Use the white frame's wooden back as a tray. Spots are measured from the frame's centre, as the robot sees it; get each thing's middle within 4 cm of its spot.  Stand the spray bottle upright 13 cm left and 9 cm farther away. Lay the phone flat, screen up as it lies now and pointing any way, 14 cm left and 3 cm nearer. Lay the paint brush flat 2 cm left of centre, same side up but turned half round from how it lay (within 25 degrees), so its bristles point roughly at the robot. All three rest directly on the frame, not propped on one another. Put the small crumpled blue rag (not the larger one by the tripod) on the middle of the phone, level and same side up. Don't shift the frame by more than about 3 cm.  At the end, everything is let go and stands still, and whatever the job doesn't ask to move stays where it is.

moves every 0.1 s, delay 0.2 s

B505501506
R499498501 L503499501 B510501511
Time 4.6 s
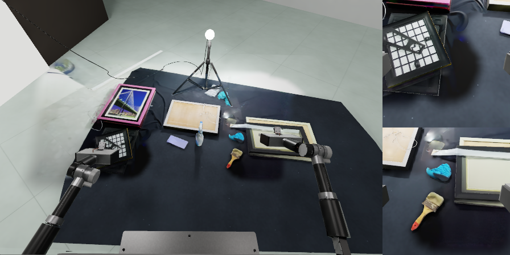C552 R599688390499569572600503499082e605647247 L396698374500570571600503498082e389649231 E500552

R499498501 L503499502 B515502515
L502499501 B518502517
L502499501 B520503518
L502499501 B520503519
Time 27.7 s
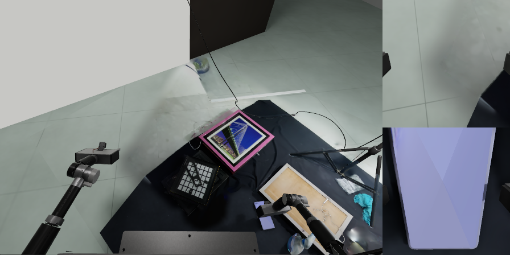C552 R608785313501600500599499516082e611648247 L396700373500570571600503497082e389651230 E500552

hold
R500502501
R499503502
R498503502
R499503502499500501500
R499503502
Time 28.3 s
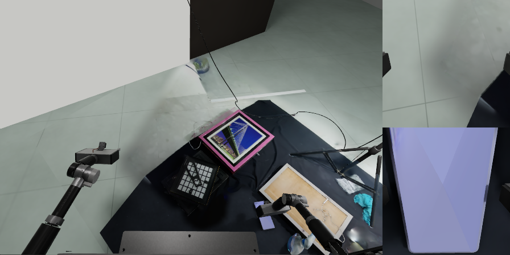C552 R608786313501600500599499516082e610648249 L396700373500570571600503497082e389651230 E500552

R500501502
R499502500
R500504500
R500504500
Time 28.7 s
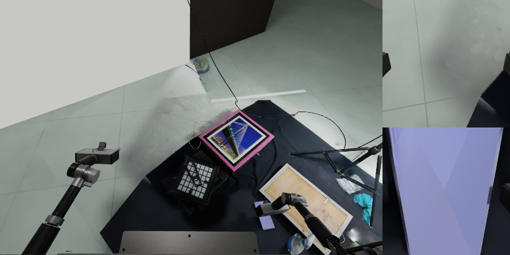C552 R607787314501600499599499516082e609648251 L396700373500570571600503497082e389651230 E500552

R500503500
R500503500
R500503501
R500502501
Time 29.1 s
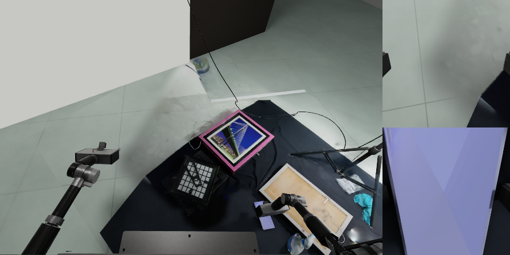C552 R607788314501600499599499516082e608647253 L396700373500570571600503497082e389651230 E500552

R499502500
R499501500500500500475
R500500500500500500475
R500500500500500500487
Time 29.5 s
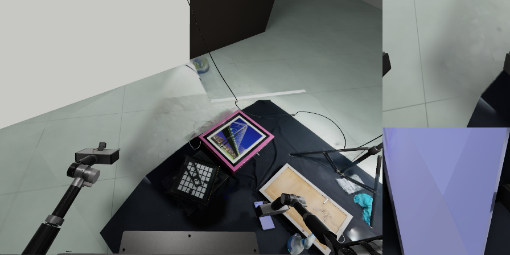C552 R607789314501600499599500516076e608647255 L396700373500570571600503497082e389651230 E500552

R500500500500500500487
R500500500500500500487
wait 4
R500499500
R500497500
R501498499
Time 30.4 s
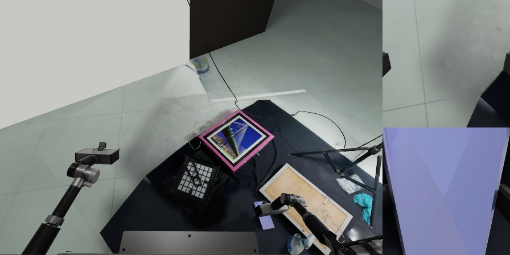C552 R607789314500600499599500516071e608647255 L396700373500570571600503497082e389651230 E500552

R500499500
hold
hold
hold
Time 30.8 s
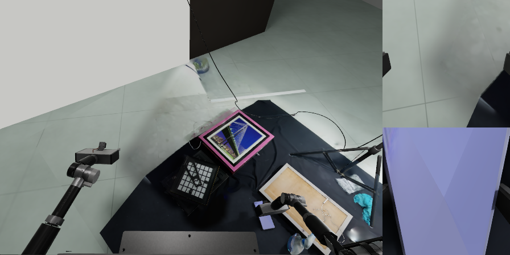C552 R607788314500600499599500516071e608647254 L396700373500570571600503497082e389651230 E500552

hold
R500499500
R500497500
R500496500
R501497499500500499490
R501497500
